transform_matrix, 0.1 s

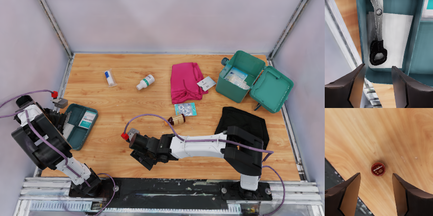R 120 91 50, 26 41 -88, 85 -53 0, 49. L 236 514 51, 32 -2 -95, -29 -95 -7, 41. Camera -170 18 979, 50 2 -87, 2 -100 -1
right matrix: 0.467 0.846 0.256 0.120 0.741 -0.533 0.409 0.091 0.482 -0.001 -0.876 0.050; gripper: 0.049
left matrix: 0.902 -0.289 0.320 0.236 -0.298 -0.954 -0.023 0.514 0.313 -0.074 -0.947 0.051; gripper: 0.041

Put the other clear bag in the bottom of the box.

right matrix: 0.477 0.839 0.261 0.121 0.743 -0.544 0.390 0.088 0.469 0.008 -0.883 0.047; gripper: 0.048
left matrix: 0.913 -0.291 0.287 0.229 -0.278 -0.957 -0.085 0.502 0.299 -0.003 -0.954 0.032; gripper: 0.043
